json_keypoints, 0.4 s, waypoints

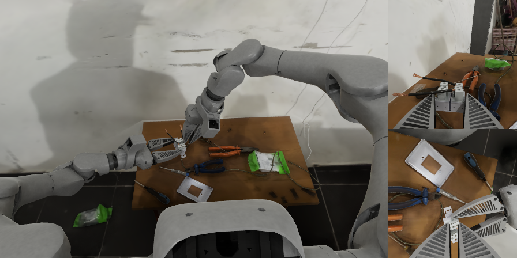R 551 35 181, 8 36 -93, -13 93 35, 12. L 583 86 105, 44 -84 -33, -90 -43 -11, 47. Camera -58 24 917, 67 -1 -75, -5 -100 -3
{"right": {"points": [540.9, -8.8, 292.5, 552.9, 20.0, 175.6, 548.9, 49.3, 186.7]}, "left": {"points": [530.1, 186.5, 143.8, 553.0, 71.7, 101.0, 613.0, 100.5, 108.2]}}

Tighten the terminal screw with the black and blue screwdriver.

{"right": {"points": [489.1, -22.3, 264.3, 487.4, 21.0, 150.9, 504.0, 49.6, 167.6]}, "left": {"points": [526.2, 176.7, 173.0, 583.1, 85.8, 117.9, 602.9, 95.2, 128.1]}}
